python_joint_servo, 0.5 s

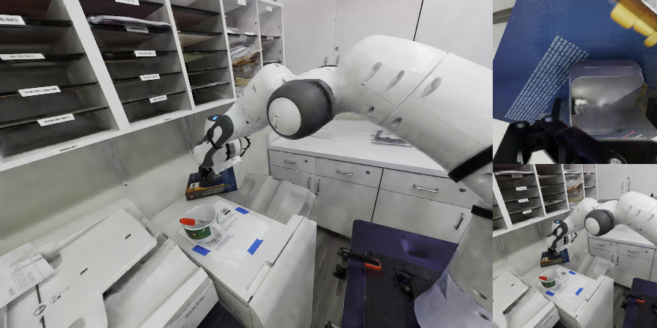R joints -13 60 -7 -69 10 154 -6, 816 -264 53, 40 -13 -91, 31 95 0, 88. Camera 225 320 510, 48 -75 -45, -87 -48 -13
arm.servo_j([-0.225, 1.040, -0.126, -1.207, 0.176, 2.683, -0.112])
arm.gripper.move(0.088)

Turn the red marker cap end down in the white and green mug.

arm.servo_j([-0.223, 1.034, -0.127, -1.209, 0.175, 2.678, -0.113])
